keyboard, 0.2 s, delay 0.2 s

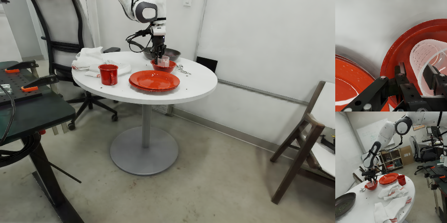R -27 271 1005, 8 99 11, 58 -14 81, 31. Camera 341, 6 52 85, 99 -11 0

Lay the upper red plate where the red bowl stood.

> d6 r17 s35 i1 q8
